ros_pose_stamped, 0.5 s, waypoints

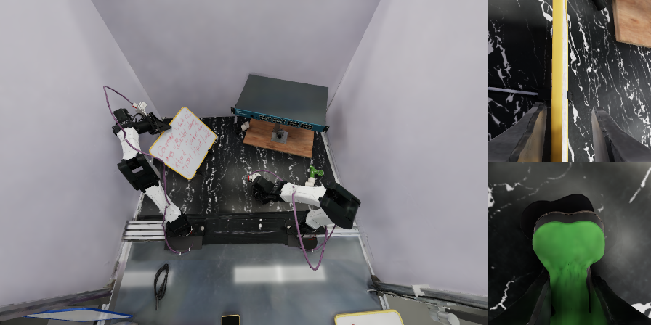R 155 -92 17, 32 26 -91, 66 -76 1, 24. L 486 411 231, 69 -63 -35, -27 -68 68, 27. Camera -157 6 965, 49 0 -87, -1 -100 -1
right_pose: {position: {x: 0.1548, y: -0.0920, z: 0.0169}, orientation: {x: -0.915, y: -0.343, z: -0.200, w: 0.068}}
right_gripper: {position: 0.0241}
left_pose: {position: {x: 0.4857, y: 0.4114, z: 0.2314}, orientation: {x: 0.821, y: 0.032, z: 0.405, w: 0.401}}
left_gripper: {position: 0.0270}

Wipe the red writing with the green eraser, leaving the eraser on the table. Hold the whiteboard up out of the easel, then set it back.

right_pose: {position: {x: 0.1548, y: -0.0920, z: 0.0169}, orientation: {x: -0.916, y: -0.341, z: -0.200, w: 0.069}}
right_gripper: {position: 0.0000}
left_pose: {position: {x: 0.4851, y: 0.4110, z: 0.2294}, orientation: {x: 0.822, y: 0.033, z: 0.404, w: 0.401}}
left_gripper: {position: 0.0149}
